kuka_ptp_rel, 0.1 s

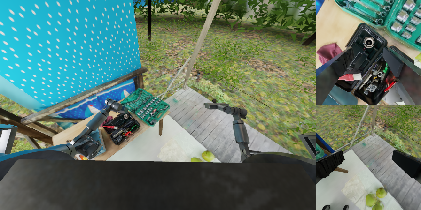R joints 107 -69 -70 -76 13 52 -11, 713 -513 270, 74 -1 -67, 2 -100 3, 96. L joints 58 83 -73 -62 -1 79 -19, 648 379 187, 29 -2 -96, -16 -99 -3, 57. Torso joints 330. Base. Camera 62 -2 1079, 61 1 -79, 1 -100 0

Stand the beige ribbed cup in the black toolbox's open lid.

END
